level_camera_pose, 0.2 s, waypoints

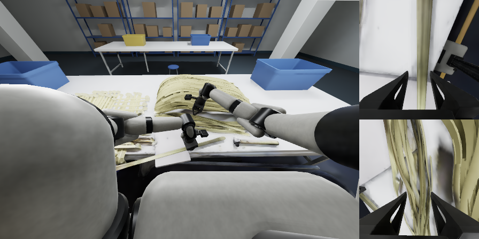R 116 483 556, -25 97 8, 33 1 94, 54. L 69 563 322, 16 98 7, 30 2 -95, 50. Base. Camera 586, 0 71 70, 100 0 0
R529621389475597508533501594054 L517641331516598507530502405050 B500500500

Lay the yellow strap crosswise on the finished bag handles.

R529621389475597508533501595055 L517642330516598507530502405047
